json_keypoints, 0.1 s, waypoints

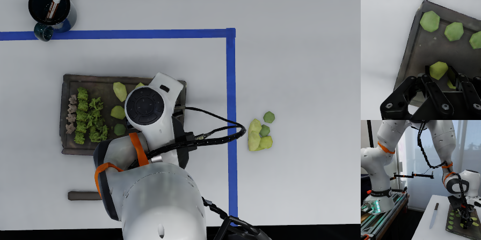R 536 15 25, 0 0 -100, -11 99 0, 41. Camera 450 -32 1117, 7 -1 -100, -15 -99 0
{"arm": {"points": [535.8, 15.0, 144.6, 539.6, -15.3, 24.6, 532.8, 44.8, 24.5]}}

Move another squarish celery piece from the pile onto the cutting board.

{"arm": {"points": [536.4, 14.9, 146.7, 539.8, -15.5, 26.8, 533.3, 45.0, 26.7]}}
